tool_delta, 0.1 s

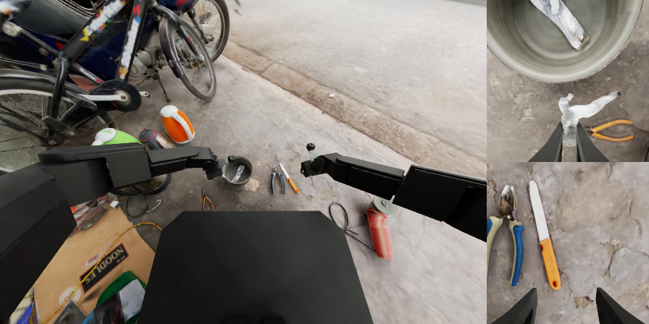R 305 602 290, -4 97 25, 98 -1 19, 50. L -132 612 276, 10 99 4, 35 0 -94, 11. Base. Camera 752, -1 87 49, 100 1 0

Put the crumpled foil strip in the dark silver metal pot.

R500500500500500500501 L528497504500500498495 B500500501
